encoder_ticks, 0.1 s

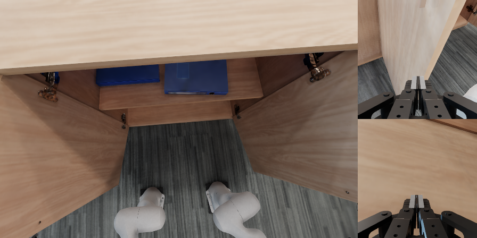R joints 23 -67 -71 -115 22 94 -53, 270 -572 555, 63 76 -12, 11 -24 -96, 1. L joints -1 -61 56 -102 -5 67 22, 71 570 587, 59 -51 -63, -54 -82 17, 1. Camera 338 31 1148, 21 -2 -98, -7 -100 1
2313,1291,1243,735,2302,3112,1448,1,2041,1355,2681,887,1995,2814,2294,1

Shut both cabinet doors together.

2313,1291,1243,735,2302,3112,1448,0,2026,1347,2696,855,1959,2844,2291,0
